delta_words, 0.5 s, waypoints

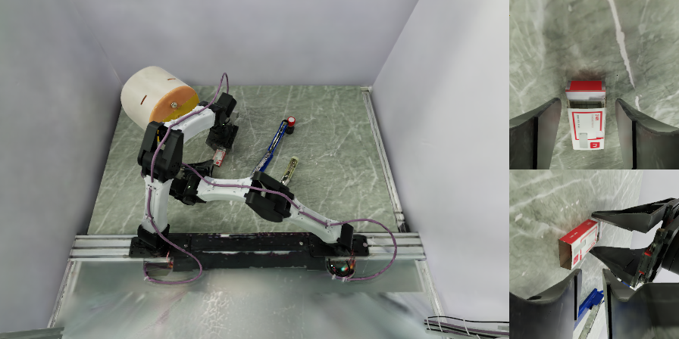R -162 883 482, 4 43 90, 4 -90 43, 22. L -123 914 573, 6 97 22, 95 1 -31, 52. Camera 936, 1 89 46, 100 -1 0

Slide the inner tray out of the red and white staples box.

R right 2 down 19 away 1 tipnear 1 tipright 2 close 1 L right 1 away 3 tipaway 0 open 1
